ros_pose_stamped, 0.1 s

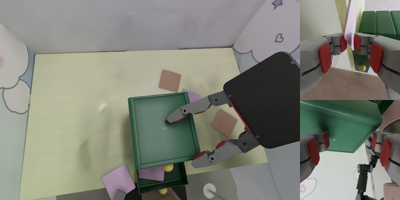R 274 -36 246, -26 61 -75, -94 -33 6, 106. L 106 158 6, 84 -49 -25, 21 -13 97, 22. Camera 285 102 629, 26 -14 -95, -11 -99 12
right_pose: {position: {x: 0.2741, y: -0.0360, z: 0.2464}, orientation: {x: -0.757, y: 0.548, z: 0.304, w: 0.183}}
right_gripper: {position: 0.1057}
left_pose: {position: {x: 0.1056, y: 0.1578, z: 0.0056}, orientation: {x: 0.686, y: 0.390, z: 0.308, w: 0.531}}
left_gripper: {position: 0.0216}

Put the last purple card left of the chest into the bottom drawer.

right_pose: {position: {x: 0.2740, y: -0.0361, z: 0.2464}, orientation: {x: -0.758, y: 0.547, z: 0.304, w: 0.183}}
right_gripper: {position: 0.1055}
left_pose: {position: {x: 0.1063, y: 0.1577, z: 0.0070}, orientation: {x: 0.685, y: 0.391, z: 0.308, w: 0.532}}
left_gripper: {position: 0.0079}
